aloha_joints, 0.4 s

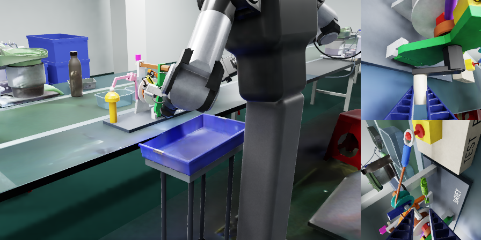R joints 5 -69 24 -122 156 -9 -128, 387 -203 140, 75 44 -49, -59 11 -80, 23. L joints 6 42 -35 -121 3 23 9, 345 81 73, 73 -50 -47, 3 -66 75, 17. Camera -569 1004 473, 64 -69 -33, -73 -68 1
[0.097, 0.736, -0.613, -2.112, 0.060, 0.401, 0.161, 0.17, 0.085, -1.203, 0.427, -2.128, 2.718, -0.153, -2.238, 0.22]

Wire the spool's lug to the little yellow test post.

[0.102, 0.755, -0.607, -2.120, 0.070, 0.394, 0.156, 0.00, 0.085, -1.203, 0.427, -2.128, 2.718, -0.153, -2.238, 0.22]
